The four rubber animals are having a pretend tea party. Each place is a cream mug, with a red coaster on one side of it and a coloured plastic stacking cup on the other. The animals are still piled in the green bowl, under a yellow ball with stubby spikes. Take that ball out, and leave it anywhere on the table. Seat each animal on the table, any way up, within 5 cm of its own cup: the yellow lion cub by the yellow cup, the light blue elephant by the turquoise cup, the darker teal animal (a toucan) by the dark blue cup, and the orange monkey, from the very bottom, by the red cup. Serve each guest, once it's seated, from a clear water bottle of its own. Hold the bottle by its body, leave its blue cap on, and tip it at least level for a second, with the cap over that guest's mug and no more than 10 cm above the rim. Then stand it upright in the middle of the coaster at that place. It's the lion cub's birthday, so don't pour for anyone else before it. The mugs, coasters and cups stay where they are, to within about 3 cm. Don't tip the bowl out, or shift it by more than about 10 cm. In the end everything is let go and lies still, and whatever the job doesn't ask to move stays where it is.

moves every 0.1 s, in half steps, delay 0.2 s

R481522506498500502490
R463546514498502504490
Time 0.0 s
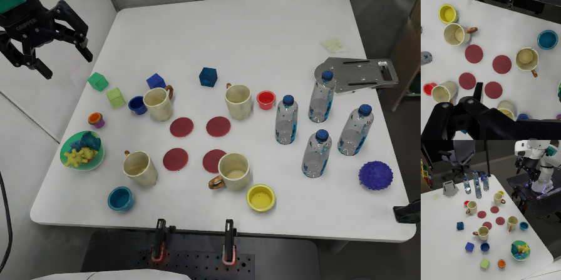C556 R418592354519598491403517484088e443516246

R446566520497502506493
R434578523497504506500
R430582525497506508500
R430580525497508508500
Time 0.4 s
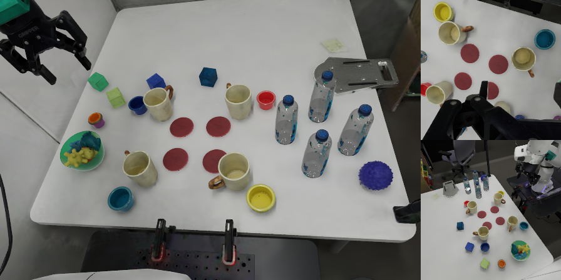C556 R414598355518598490403516483078e442516249

R432576525497508508500
R432576523497508508500
R430574525497508508500
R428572525497508510500
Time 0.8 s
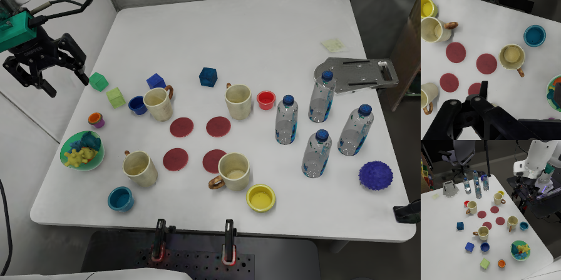C556 R406610358515598488402513484078e441516258

R426572526497510510500
R426570526497510510500
R424570528499510512500
R422570528499510512500
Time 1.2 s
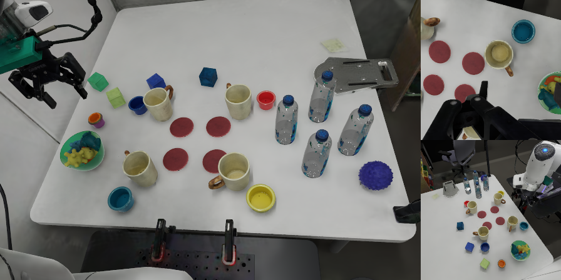C556 R398620360512598486402510485078e440517266

R424568528499512512500
R424568526499512512500
R424570526499514512500
R424570526499514514500
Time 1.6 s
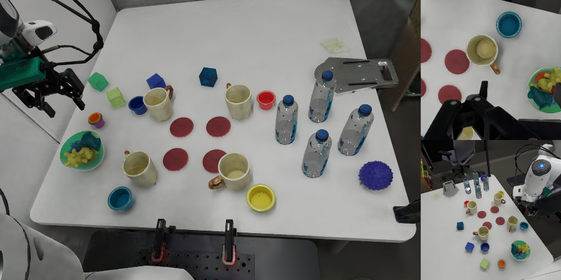C556 R388633363507599485401505489078e439520276

R422572526499514512500
R422572526499514512500
R422572526501514512500
R424572528501514510500
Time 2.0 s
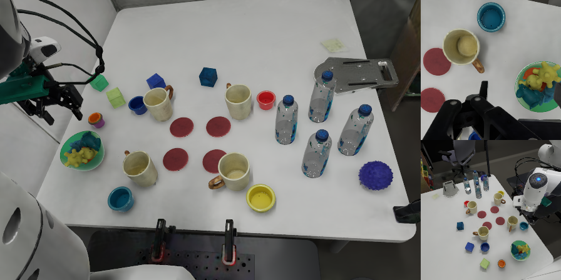C556 R378644366501599485400500493078e437524285

R426572528503514508500
R429572529503514508500
R431574529505514506500
R435578531506516501500
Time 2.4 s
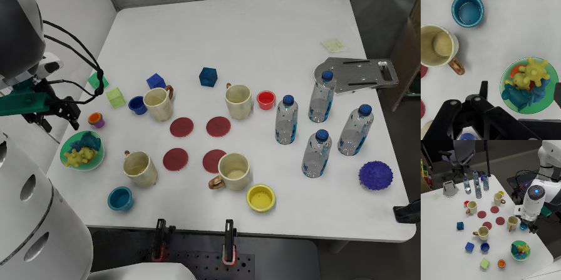C556 R370654367496599486400495498078e435528293

R437578533506516499500
R439578530508518499500
R445570530508516499500
R453562529508514497500
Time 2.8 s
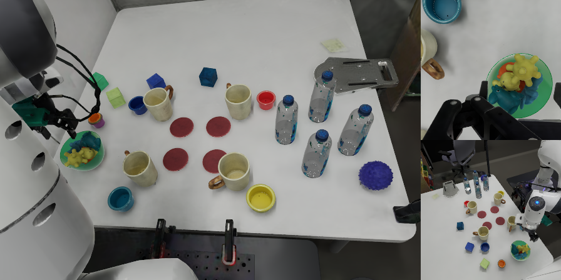C556 R360665369492599488400493504078e431535301

R463550528506514497500
R469540527506512497500
R478526524506508497500
R484522522506506497500
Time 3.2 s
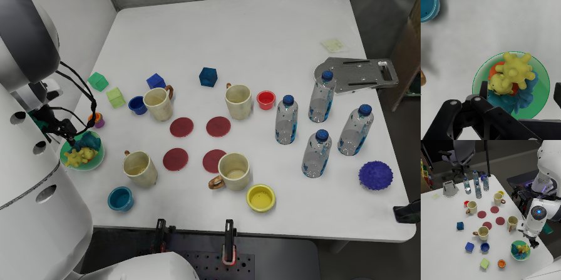C556 R353676371492599490401493511078e425542306

R488520519506506497500
R492520517504506498500
R491520515504506498500
R491520515504504498500
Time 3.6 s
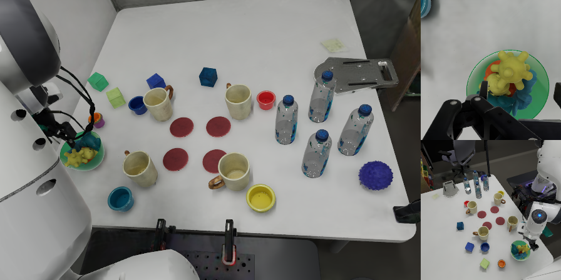C556 R350679372492599491401493513078e423544308

R491522515504504498500
R491518515504504498500
R493514515504504498500
R493508515504504500500
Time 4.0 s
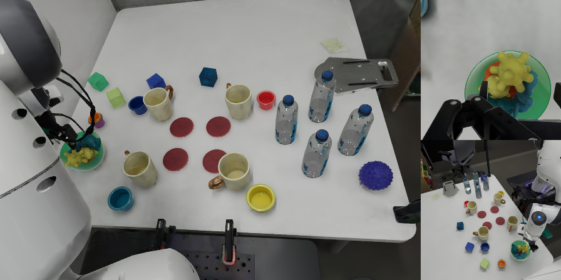C556 R350682372492599491401493514078e422546309

R495504515
R497502514
R497502512
R499502508
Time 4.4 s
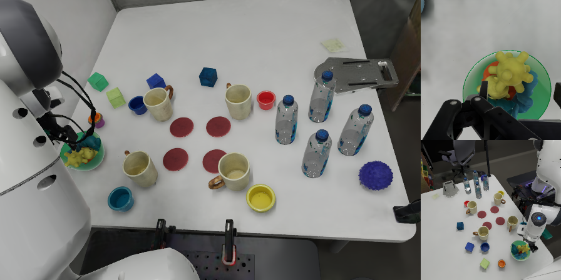C556 R349683372492599492401493514078e422547309

R498502504
hold
hold
hold
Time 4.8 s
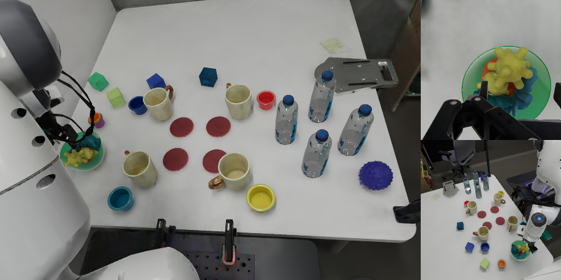C556 R349683374492599493401494515078e421548310

hold
R499526494500496500500
R499548492
R497562488500494500500
R497564488500494500500
R497552492500494500500
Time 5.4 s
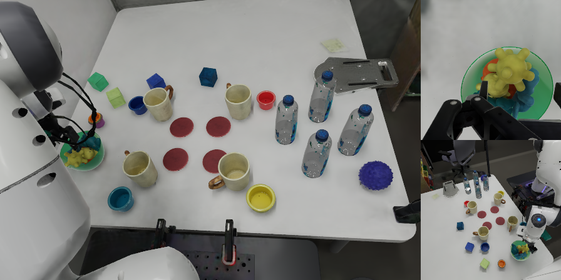C556 R349686373493600493401494514078e420549311

R496538496
R496528500
R496522502
R496520502
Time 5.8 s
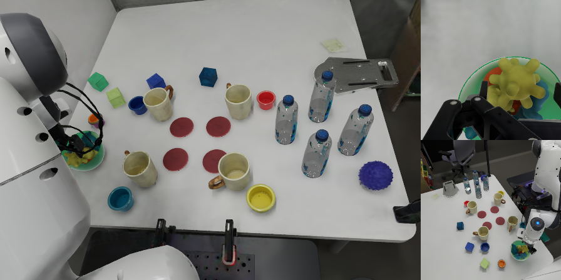C556 R349695371493600493401494512078e418553313

R498520502
R498520500
R498520500
R498514500
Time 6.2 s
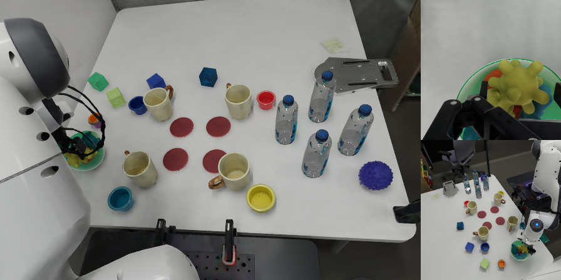C556 R348698371493600493401494512078e417556314

R498508500
R498504502
hold
hold
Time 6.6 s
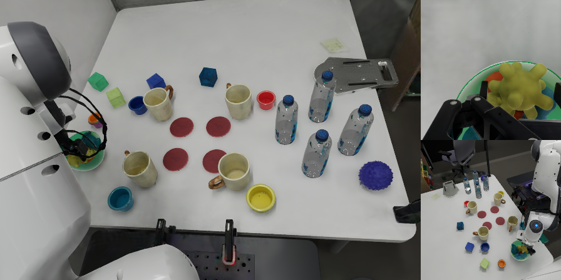C556 R348700371493600493401494512078e417557315

hold
hold
hold
R500500500500498500460
R500500500500498500460
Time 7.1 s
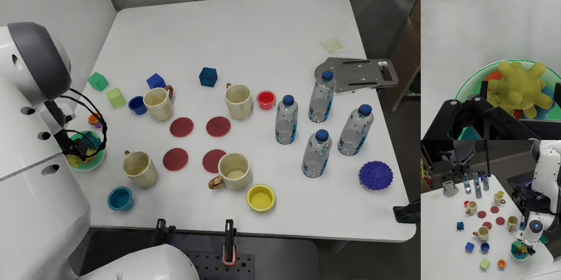C556 R348700372493600493401494512078e417557315

R500500500500498500460
R500500500500500500460
R500500500500500500460
R502500498500500500460
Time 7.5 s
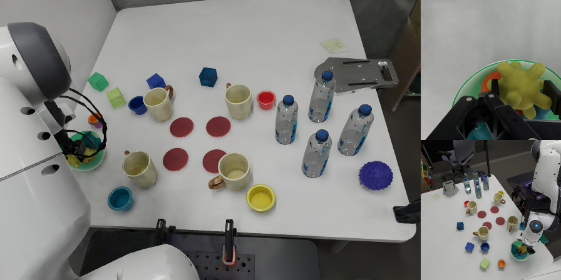C556 R348700372493600493401494512051e417557315

R502500498500500500460
R502500498500500500460
R502482498
R502464498
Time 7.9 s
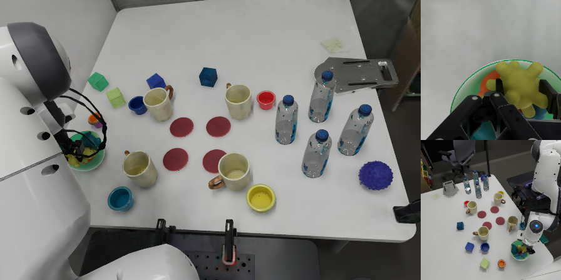C556 R348700372493600493401494511046e417557315

R502420500
R504378500
R522376502500500502490
R542390502
R571426507499500506490
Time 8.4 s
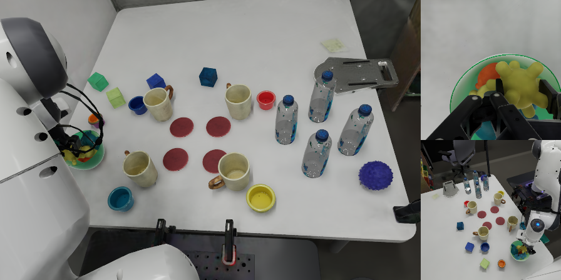C556 R347695374492600495401493511046e417555313

R592456511499500508490
R598472514501500510490
R594484518501500514490
R588490519502498518490
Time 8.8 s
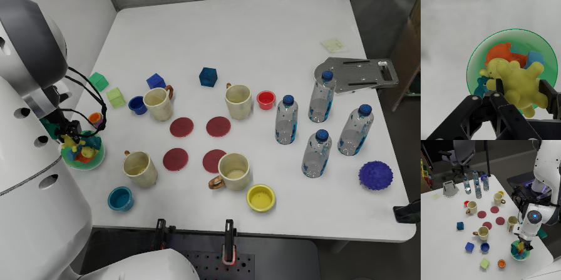C556 R355683380490600498401490510046e424547311

R582494518502498520490
R578506518502498522490
R572516519502500522490
R566526519500500524490
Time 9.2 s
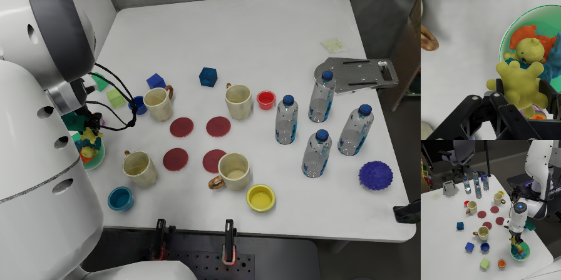C556 R369684387483599500402483509046e433546313

R552544521500500524490
R544558522499500526490
R534566521499502526490
R522566520498502524490
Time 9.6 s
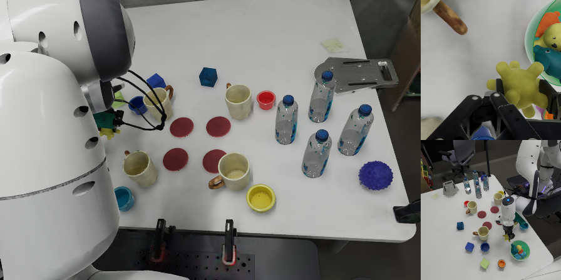C556 R381689392475597501404475508046e443549317

R510560523500504522490
R496536521500504518490
R486528516501504514490
R481524512501502510490
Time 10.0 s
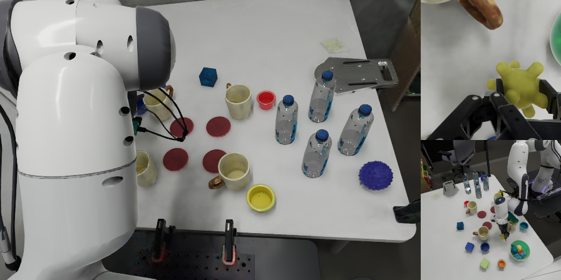C556 R388701393467594501406467508046e452558323

R481514510501502508490
R483514508501502506490
R485512510501502506490
R487512507
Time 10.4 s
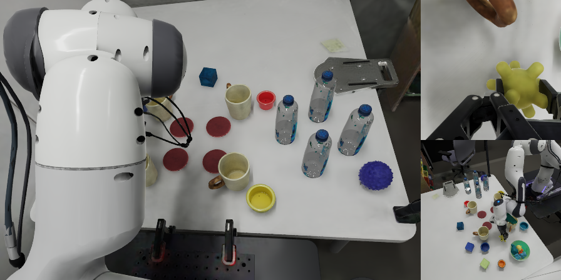C556 R388706394464593501407464508046e454563325

R489512509
R489512509
R491512509
R491512509
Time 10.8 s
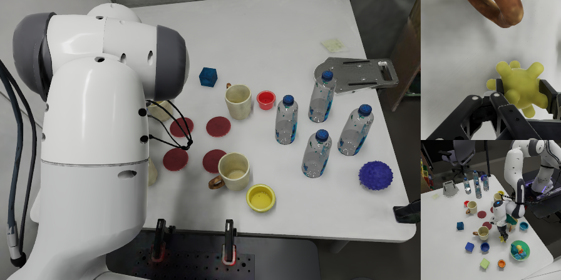C556 R388709394463593501407463508046e454566327

R493508509
R493504509
R495498509
R495496509
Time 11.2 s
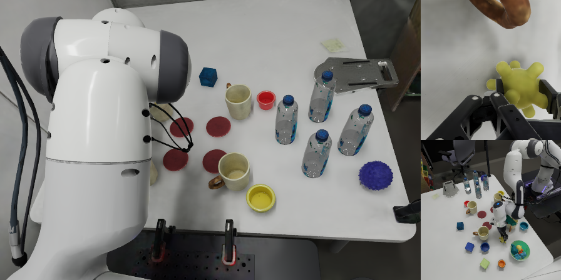C556 R387712394462593501408463508046e454568327

R495494509
R495494509
R495496509
R496496504
hold
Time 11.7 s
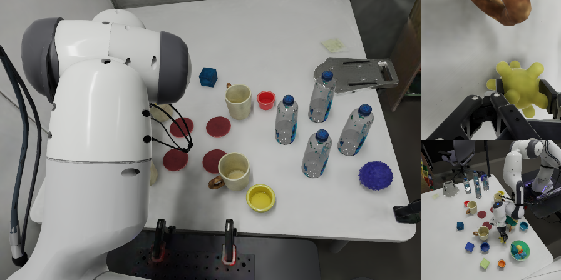C556 R387712395462593501408462508046e454568328

hold
hold
hold
R500500498500500500532
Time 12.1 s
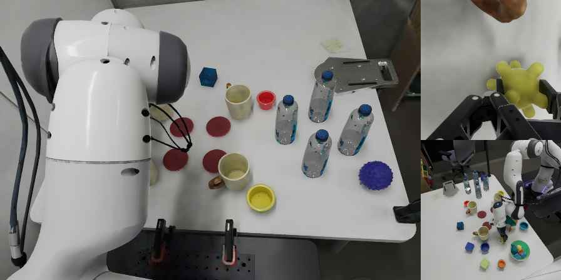C556 R386711395462592502408462509046e454569328

R500500498500500500532
R500500498500500500532
R500500498500500500524
R508456497500500500515
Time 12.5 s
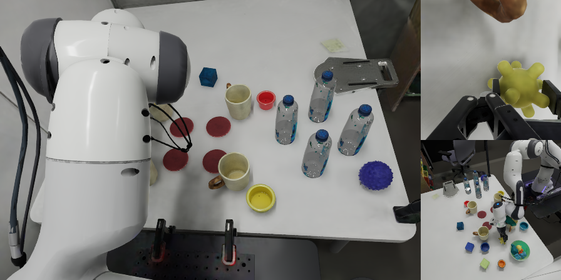C556 R386711395462592502408462509053e454569328

R518412496500500500506
R513394493500502498500
R510390483497502494500
R484410461495504486500
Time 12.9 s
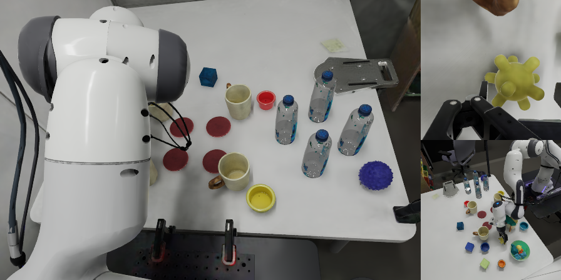C556 R386709397462592503408461509078e454568327

R457430450492510479500
R434446444491514473500
R424456444493516473500
R424458447495516474500
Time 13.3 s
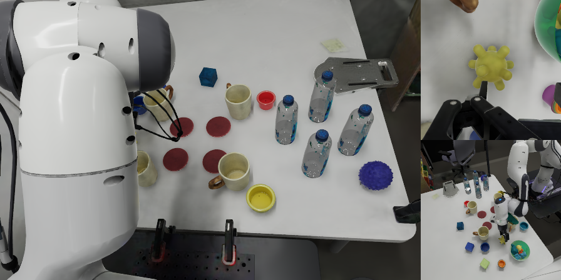C556 R382696397465593505407464511078e449557322

R435460452496516476500
R443464456496516476500
R448466459496516478500
R446468463496516478500
